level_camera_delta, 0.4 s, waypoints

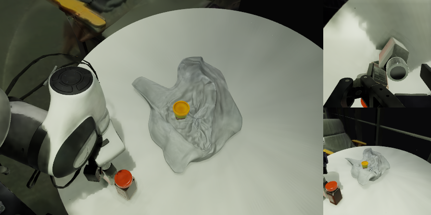R -148 764 305, -1 100 -1, 13 1 99, 69. Camera 873, 0 85 52, 100 0 0

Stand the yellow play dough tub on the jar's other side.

R542456528502503514499
